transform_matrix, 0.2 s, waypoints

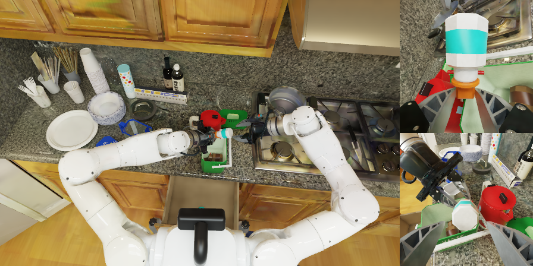R 494 -145 233, 24 77 -59, 95 -30 -1, 58. L 518 -57 164, 54 -61 -58, -81 -18 -55, 23. Camera -104 6 1113, 55 1 -83, 3 -100 1
right matrix: 0.188 0.953 0.239 0.494 0.562 -0.304 0.770 -0.145 0.806 -0.010 -0.592 0.233; gripper: 0.058
left matrix: -0.234 -0.811 0.536 0.518 -0.768 -0.184 -0.614 -0.057 0.597 -0.555 -0.580 0.164; gripper: 0.023

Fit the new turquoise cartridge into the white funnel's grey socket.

right matrix: 0.188 0.953 0.237 0.496 0.552 -0.302 0.778 -0.134 0.813 -0.015 -0.583 0.218; gripper: 0.059
left matrix: -0.235 -0.810 0.537 0.518 -0.768 -0.183 -0.613 -0.057 0.596 -0.556 -0.580 0.164; gripper: 0.000
